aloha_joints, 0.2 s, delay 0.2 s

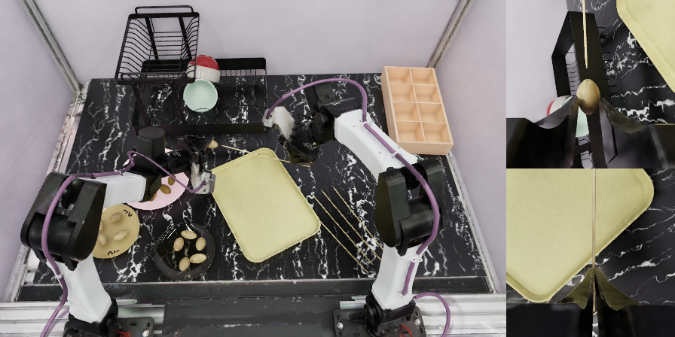R joints 15 108 88 -49 -29 -51, 384 -137 130, 18 55 -82, 95 -31 0, 2. L joints -18 108 52 28 40 94, 446 82 121, 46 -82 -34, -37 17 -91, 22. Camera -151 -25 956, 53 -1 -85, -4 -100 -1
[-0.309, 1.877, 0.915, 0.491, 0.697, 1.637, 0.25, 0.265, 1.885, 1.527, -0.848, -0.499, -0.890, 0.02]

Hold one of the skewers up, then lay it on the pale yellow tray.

[-0.331, 1.897, 0.931, 0.499, 0.691, 1.634, 0.23, 0.265, 1.885, 1.527, -0.848, -0.499, -0.890, 0.00]
